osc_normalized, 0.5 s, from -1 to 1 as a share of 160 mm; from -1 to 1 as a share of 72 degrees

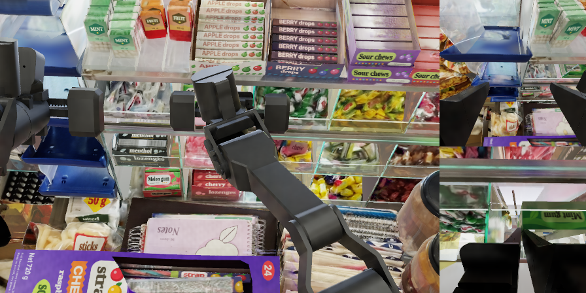R 455 -55 327, 86 1 -51, -1 100 0, 1. L 349 200 437, 76 -3 -64, -2 -100 2, 86. Camera -121 -65 1061, 54 3 -84, 5 -100 0

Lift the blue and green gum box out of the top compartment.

[-0.041, 0.009, 0.087, 0.003, -0.021, 0.004, 1.00, 0.000, 0.000, 0.000, 0.000, 0.000, 0.000, -1.00]
